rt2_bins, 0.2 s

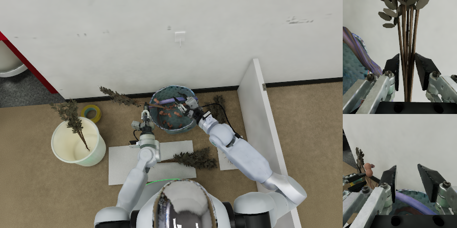R 561 -37 503, 80 55 -24, 57 -82 -1, 29. L 574 121 391, 98 -2 -21, 21 12 97, 22. Camera 22 17 1636, 37 -2 -93, -9 -100 -2

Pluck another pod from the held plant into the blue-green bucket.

0 127 130 127 128 128 128 173 128 128 128 128 128 128 255
